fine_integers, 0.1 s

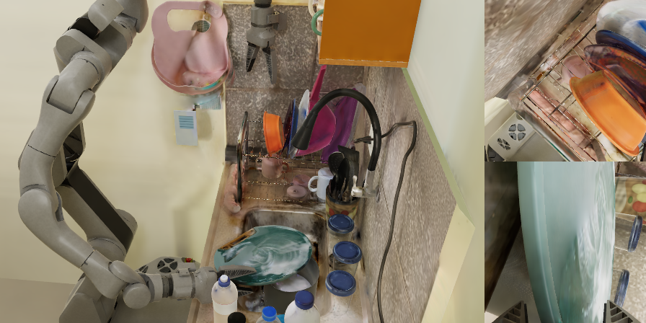R 468 -328 150, 88 40 -24, 12 31 94, 59. L 451 236 554, -1 -1 -100, 70 -71 0, 119. Camera 553 -1302 1246, -9 82 -56, 99 11 0
46804,-32781,15046,8819,17959,12083,5866,45101,23623,55371,28964,11927,-159,11912

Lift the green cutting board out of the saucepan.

46763,-32582,15871,8427,17548,12207,4248,45101,23623,55371,28964,11927,-159,11912
